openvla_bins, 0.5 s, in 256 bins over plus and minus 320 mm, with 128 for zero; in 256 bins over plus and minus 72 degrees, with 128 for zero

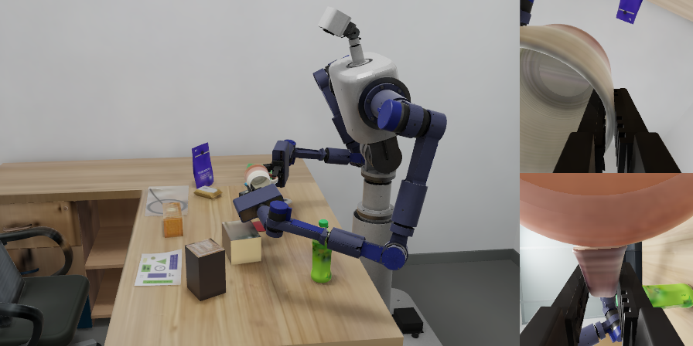R 53 15 1867, -23 45 -86, 1 89 46, 15. L -33 51 1822, -27 -42 86, -92 37 -11, 5. Camera 913, 0 -94 -34

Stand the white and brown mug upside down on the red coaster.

128 128 128 128 128 128 0 128 128 128 129 128 127 93
